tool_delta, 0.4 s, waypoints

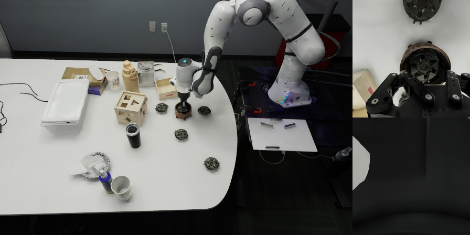R 43 1088 969, 0 100 0, -1 0 -100, 59. Camera 1140, 0 77 64, 100 0 0

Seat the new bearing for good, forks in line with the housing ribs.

R503500490500500500501
